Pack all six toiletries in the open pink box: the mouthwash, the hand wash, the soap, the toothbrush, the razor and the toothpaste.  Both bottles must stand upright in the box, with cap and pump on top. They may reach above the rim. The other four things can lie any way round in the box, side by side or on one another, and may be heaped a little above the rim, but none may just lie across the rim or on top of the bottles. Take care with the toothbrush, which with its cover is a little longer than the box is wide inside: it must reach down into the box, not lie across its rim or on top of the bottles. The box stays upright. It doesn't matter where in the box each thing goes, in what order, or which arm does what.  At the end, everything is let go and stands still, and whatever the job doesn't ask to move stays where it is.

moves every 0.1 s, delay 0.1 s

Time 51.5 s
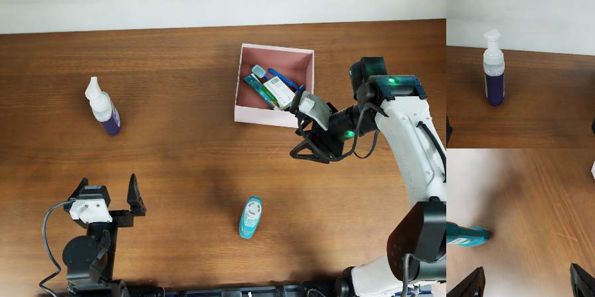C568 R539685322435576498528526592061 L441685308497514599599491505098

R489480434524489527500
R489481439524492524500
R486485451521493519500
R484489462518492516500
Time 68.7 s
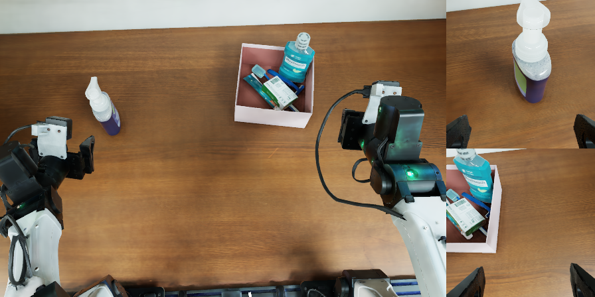C568 R571673336507564576600498492061 L418690335513552584599500484073

R512498474 L505492528507528497500
R507499483499501502500 L509493519508522498500
R502501493 L509492509507514498500
R499502497 L506492504505509498500
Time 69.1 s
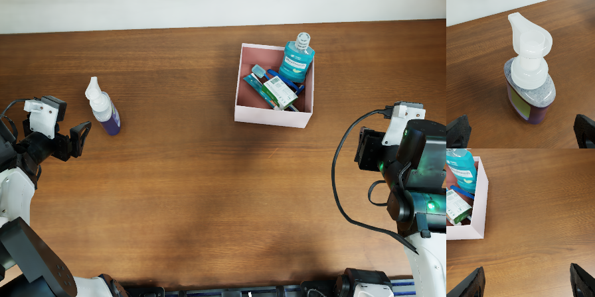C568 R577671326510565576599499488061 L417691344535550579592499460073

R498503499 L504493502504505498500
R497502499 L502494502503503498500
R498502499 L501495502502502498500
R498502499 L501496502502502499500
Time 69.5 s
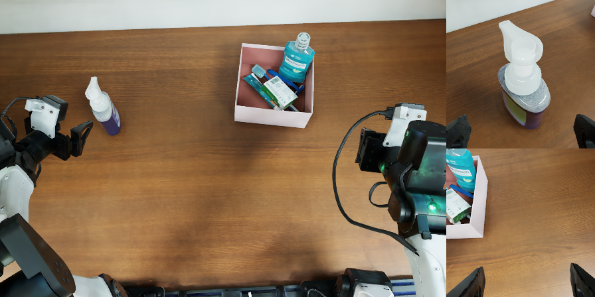C568 R577671326510565576599499488061 L418690344539548579590499456073

R498502500 L500496502
R498501500 L499497501
L499498501
hold
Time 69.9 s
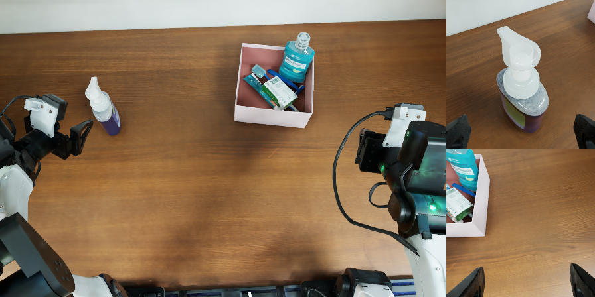C568 R577671326508565575599500489061 L418689345540546579589499455073

hold
hold
L503503506
L506507512
L514516524
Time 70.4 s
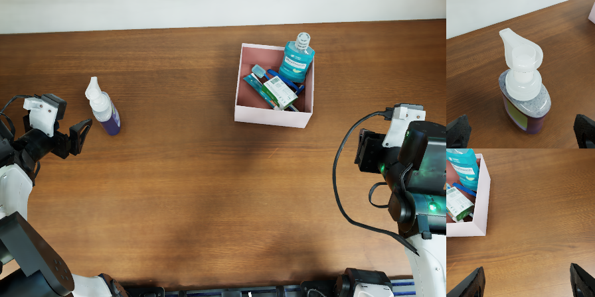C568 R576671326508565575599500489061 L418689346540545580589500455072

L521523534497500499500
L522526535495499498500
L517525532495497498500
L510518523496495499500
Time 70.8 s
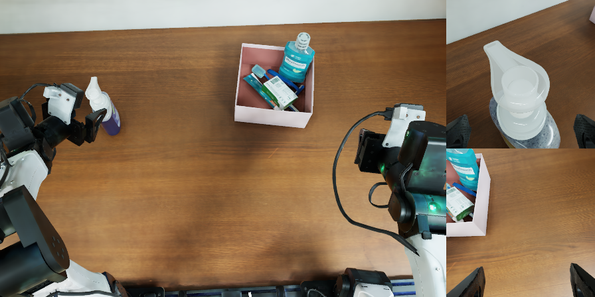C568 R576671326508565575599500489061 L424695356544544578587501451072

L506513516496495499500
L502507509497496500500
L500504505498496500500
L500503503498497500500
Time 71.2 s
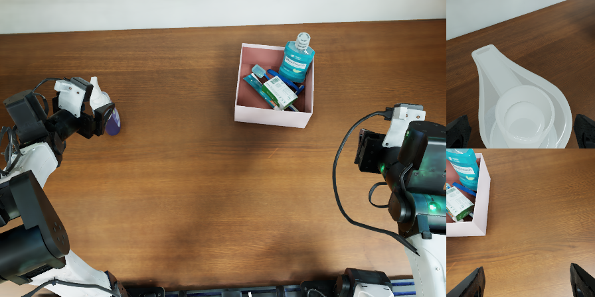C568 R576671326508565575599500489061 L426698361543545578588500452072

L501503502498497500500
L501504502498498500500
L501504502498498500500
L501503501
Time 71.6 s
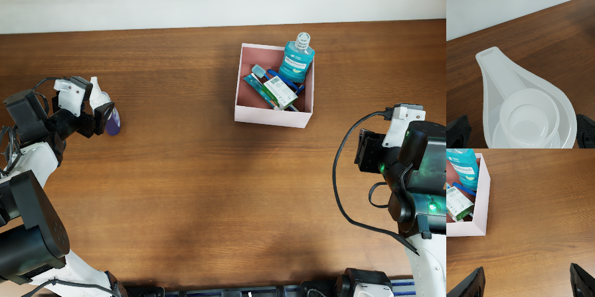C568 R576671326508565575599500489061 L426698361542545579588499453072

L500502501
hold
hold
hold
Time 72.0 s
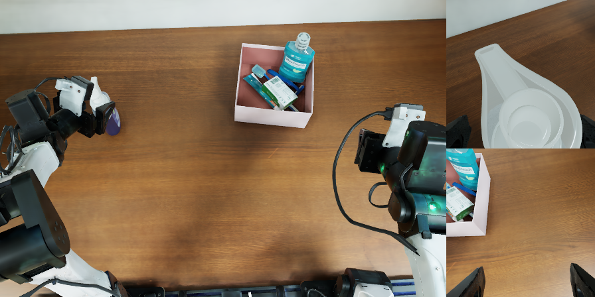C568 R576671326508565575599500489061 L426699361541546579589499454072

hold
L501500500500500500460
L501500500500500500460
L501500500500500500460
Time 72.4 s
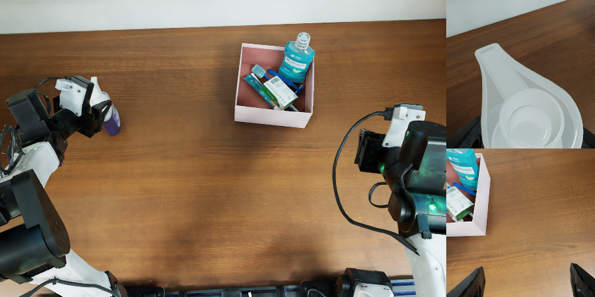C568 R576671326508565575599500489061 L426699362541546579589499454047

L500500499500500500460
L500500499500500500460
L500500499500500500460
L500492499
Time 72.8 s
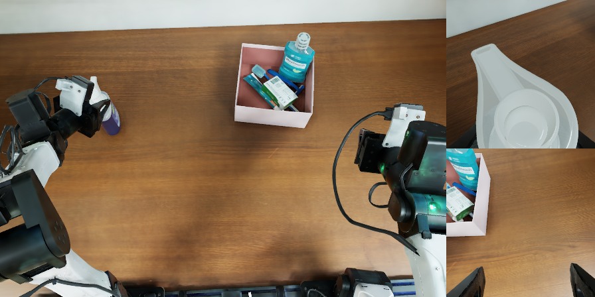C568 R576671326508565575599500489061 L426699362541546579589499454043

L500484499
L503461500500498500490
L507439501501497501490
L524419505505495502490
L537402512510495503490
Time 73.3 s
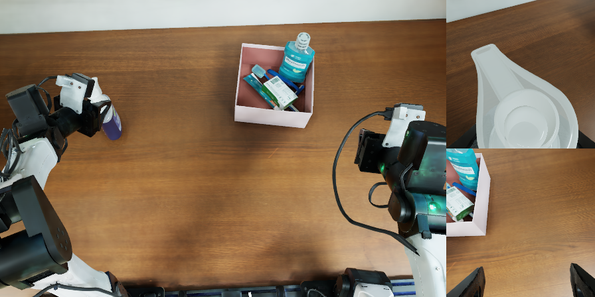C568 R576671326508565575599500489061 L428696360540553575590493457043

L553402513511493502490
L561413512509490500490
L564429511507487500490
L563437511505485499490
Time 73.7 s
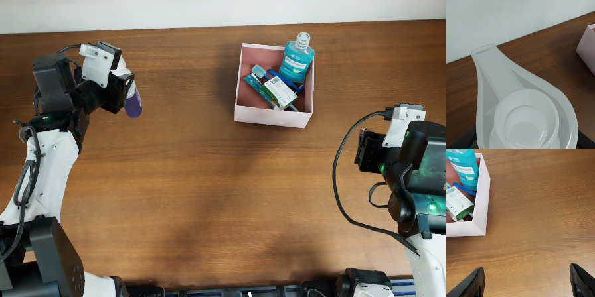C568 R576672326508565575599500489061 L449674364536551578591498459043

L562442511506482499490
L561442513507481499490
L562452515507480499490
L562466517506479499490
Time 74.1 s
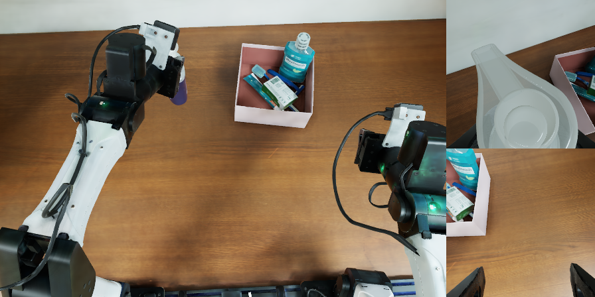C568 R576672326508565575599500489061 L477662367530551581594500465043

L561482517504479499490
L560487517504479499490
L556488517506480499490
L554486516508481498490
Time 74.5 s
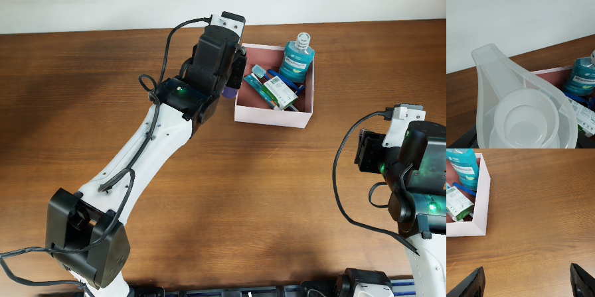C568 R576672326508565575599500489061 L506663371520553583597502475043

L540490514508484497490
L528493512507486497490
L508493509506488498490
L496490508506489498490
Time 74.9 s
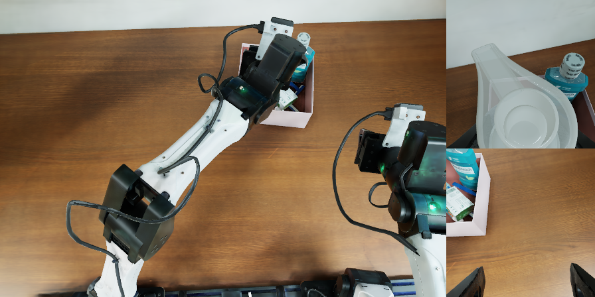C568 R576672326508565575599500489061 L525669373513552584599502483043

L488483507507491498490
L489478507507493498490
L490479505506494498490
L490481504505495499490
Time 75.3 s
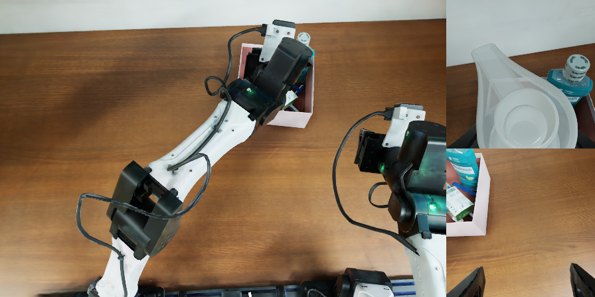C568 R576672326508565575599500489061 L525670374509551586599502488043

L491481504505495499490
L491481504505496499490
L493482503504497498490
L495483502504498498490
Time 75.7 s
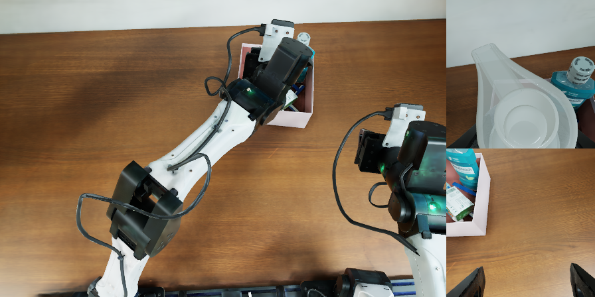C568 R576672326508565575599500489061 L524670375507550587599503490043

L496485501503498498490
L496485501503499498490
L497486500
L498487500
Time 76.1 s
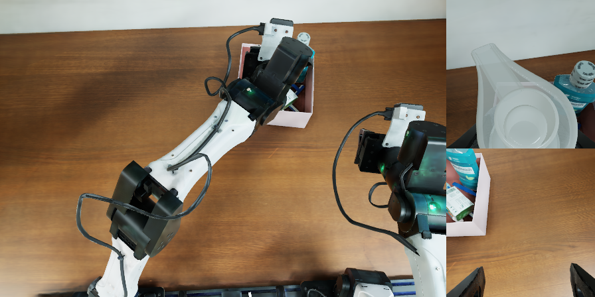C568 R576672326508565575599500489061 L524669375506548587600503492043

L498488500
L498489500
L499490499
L500494499
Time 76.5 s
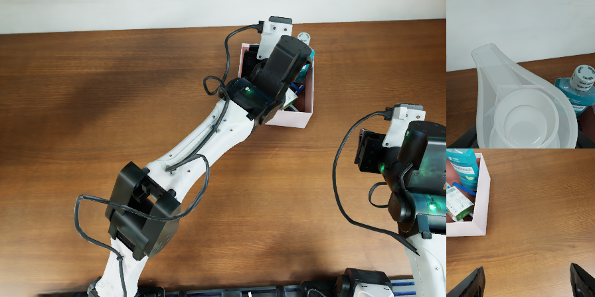C568 R576672326508565575599500489061 L523667375506547588600502492043

hold
L501502500
L501504500
L501503500
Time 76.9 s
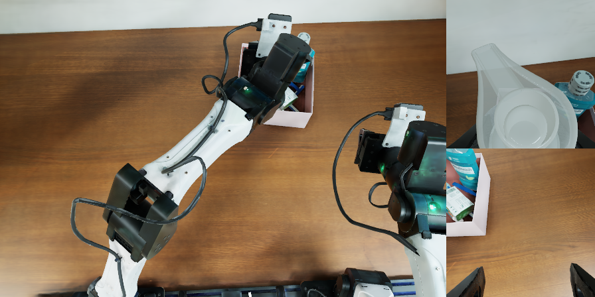C568 R576672326508565575599500489061 L523665375506546588600501492043

L501503500
L501504500
L501503500
L501503500
L501503500
L501509499
L501516497499499501490
L499528495
L497543492496499502490
L493550489496499503490
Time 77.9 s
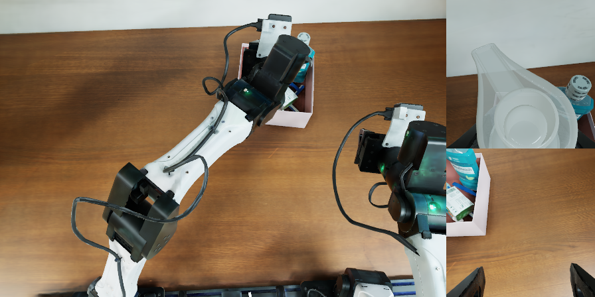C568 R576672326508565575599500489061 L524667376507544590600499492043

L490547487496499503490
L490544487497499502490
L491540488
L493539491
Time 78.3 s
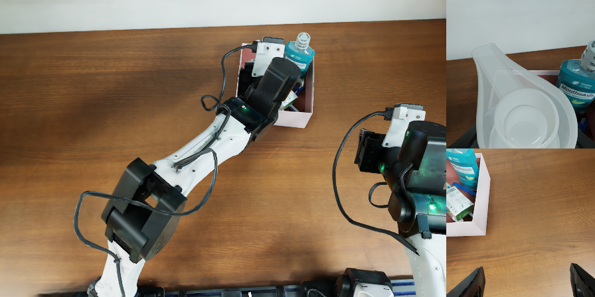C568 R576672326508565575599500489061 L522681374507545589600500492043

L495540492498499502490
L497538495497499502490
L498541496496499503490
L497542496495499504490
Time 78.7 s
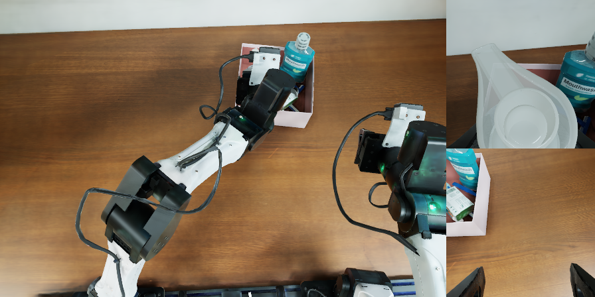C568 R576672326508565575599500489061 L522685373508543590600498492043

L497545496494499505490
L497547495493499506490
L496545495493499506490
L496542495493499506490
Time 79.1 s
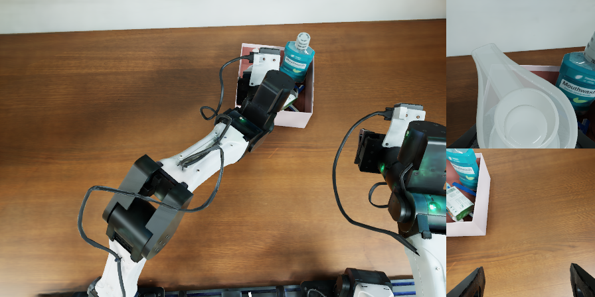C568 R576672326508565575599500489061 L522686374508542591600497492043

L496539495494499505490
L496539495494499505490
L496539495494499505490
L496535495494499505490
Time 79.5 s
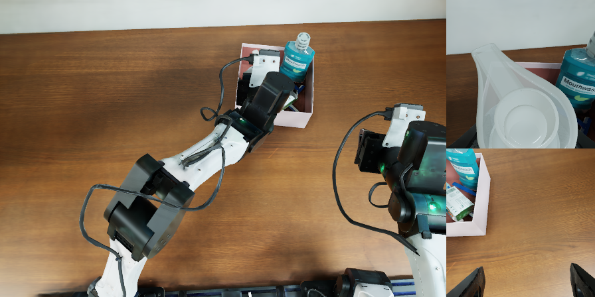C568 R576672326508565575599500489061 L522689373508543590600498492043

L497522496496499503490
L499506498
L500497499
L500496499
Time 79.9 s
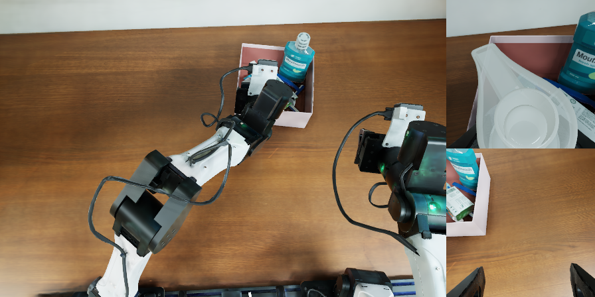C568 R576672326508565575599500489061 L521697372506547588600501493043

L500496500
L500496500
L500496500
L501495500
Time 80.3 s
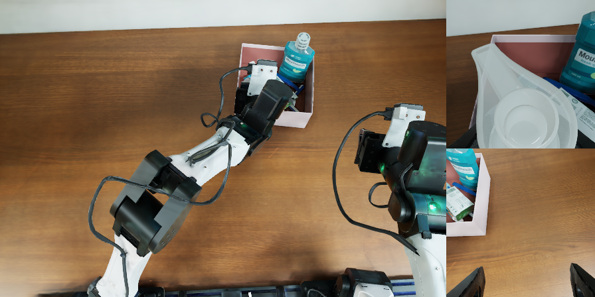C568 R576672326508565575599500489061 L521697372505548588600501494043

L500495500
L500495501
L500495501
L501495500
L501495500
L501495501
L500495501
L501496501
L501496500
L501496501
L500500499
L499505498
L498509497
L497513496
L496514495
L497511496
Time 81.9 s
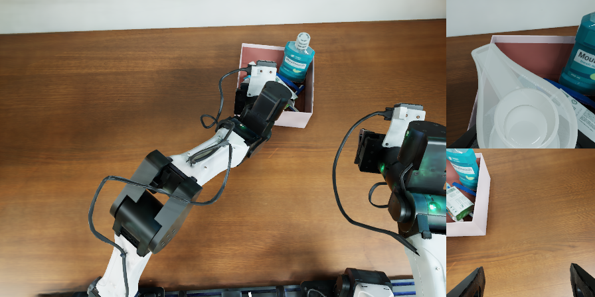C568 R576672326508565575599500489061 L521698372505546588600500494043

L498509497500500501528
L498509497499500501528
L497509497499500502523
L497515496497500503500
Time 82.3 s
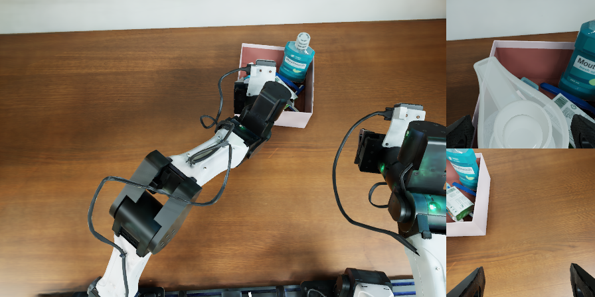C568 R576672326508565575599500489061 L521696373505544590600499494069

L498517496496501503500
L499514497497501502500
L500512498497501502500
L500506492498502501500
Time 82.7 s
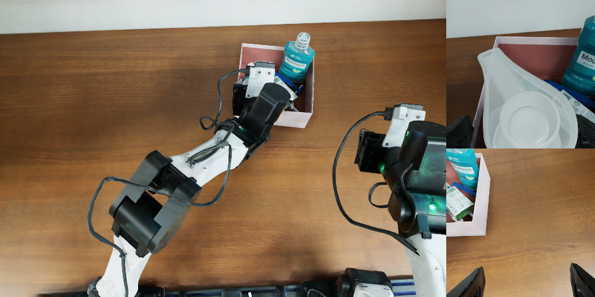C568 R576672326508565575599500489061 L520698372505545589600500495069

L500500487498502501500
L496488471499504501500
L494471458500507500500
L481463449499509500500
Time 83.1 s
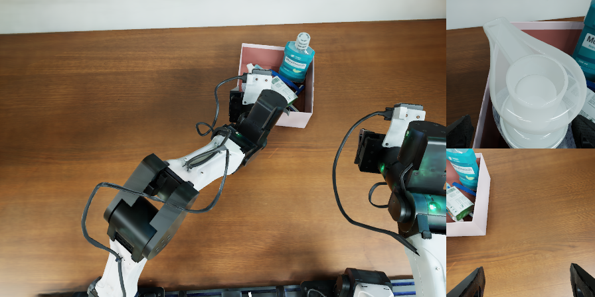C568 R576672326508565575599500489061 L517699366505548588600502493069

L470459448497511500500
L458463451496511501500
L453468455495511501500
L444476463494509501500
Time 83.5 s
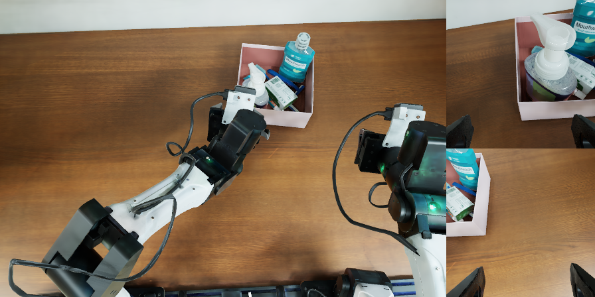C568 R576672326508565575599500489061 L505686347511551585599504485069

L442480466493508501500
L441483468493507501500
L442484470493506500500
L441486472494503499500
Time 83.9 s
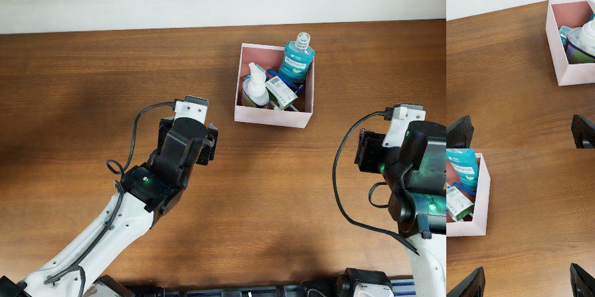C568 R576672326508565575599500489061 L481679335511558581598505483069

L441488473494500498500
L445490476495498497500
L449492479496496497500
L460494484497496497500
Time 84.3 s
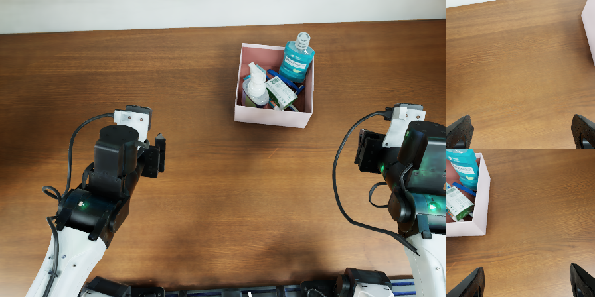C568 R576672326508565575599500489061 L457674326504563578600504492069

L468496487497496497500
L480497492498498497500
L488496496499500498500
L498495499
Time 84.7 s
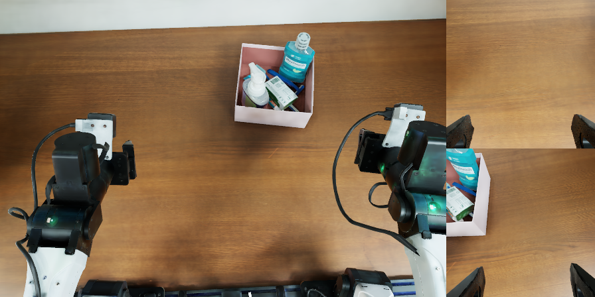C568 R576672326508565575599500489061 L444673321497565576600503501069

L502495501500503498500
L504495502501503498500
L503494502
L503494502
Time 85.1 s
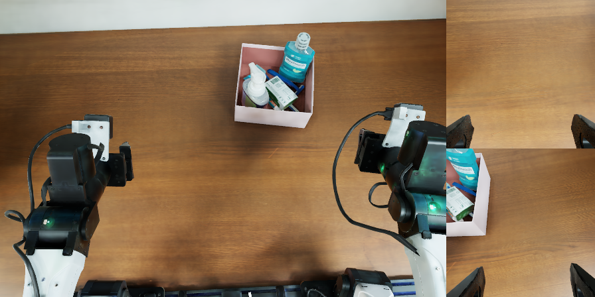C568 R576672326508565575599500489061 L443673320498566575600502501069

L503495502
L502495502
L502495502
L501495502
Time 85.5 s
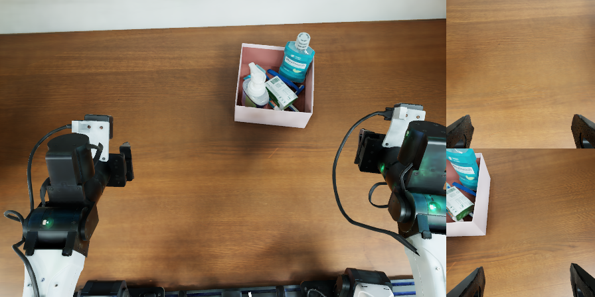C568 R576672326508565575599500489061 L444673320500566575600501500069

L500496502
hold
hold
hold
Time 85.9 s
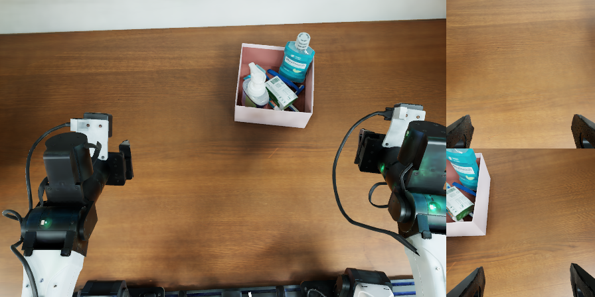C568 R576672326508565575599500489061 L444671321500565576600501499069

hold
hold
hold
hold
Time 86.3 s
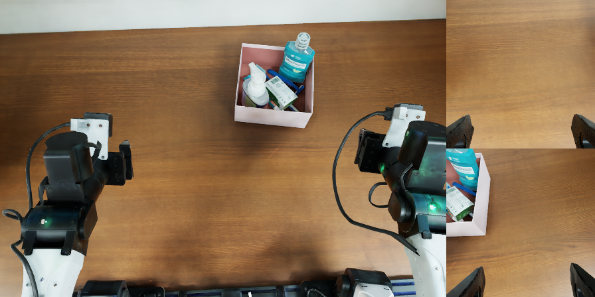C568 R576672326508565575599500489061 L444672321500565576600501499069

hold
hold
hold
hold
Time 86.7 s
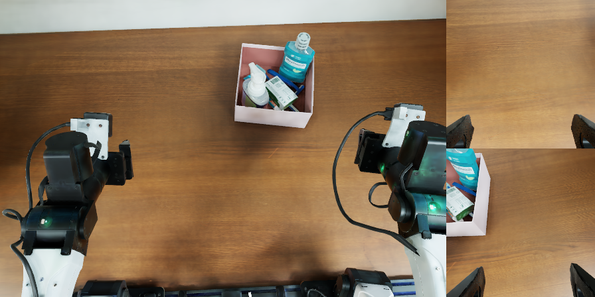C568 R576672326508565575599500489061 L444672321500565576600501499069

hold
hold
hold
hold
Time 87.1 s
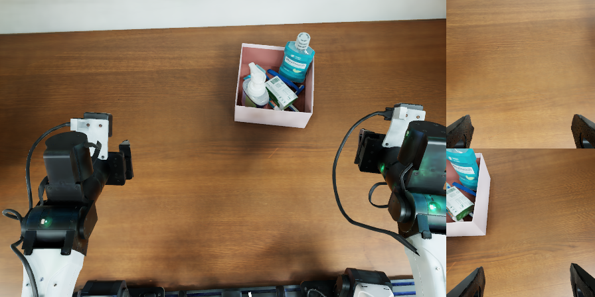C568 R576672326508565575599500489061 L444672321500565576600501499069

done
